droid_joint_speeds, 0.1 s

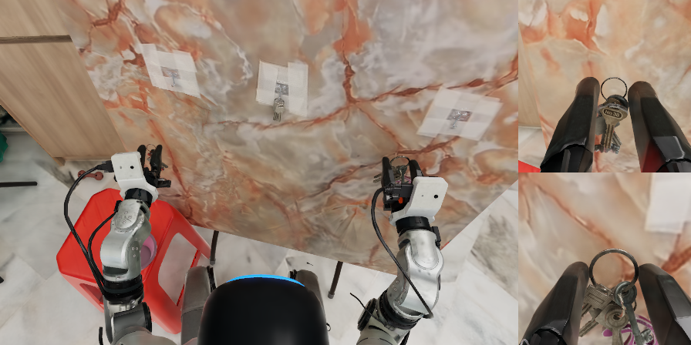R joints -31 -24 -33 -48 16 79 16, 345 -237 419, 100 1 0, 1 -100 5, 34. L joints -23 26 18 -22 -37 52 10, 402 247 360, 99 5 -11, 6 -100 7, 20. Camera 1 -4 934, 53 3 -85, 5 -100 -1

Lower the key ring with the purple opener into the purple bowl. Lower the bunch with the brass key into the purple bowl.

[0.44, 0.21, 0.81, 0.04, -0.05, -0.33, -0.04, 1.00, 0.49, -0.34, 0.22, -0.29, -0.07, 0.43, 0.55, 1.00]
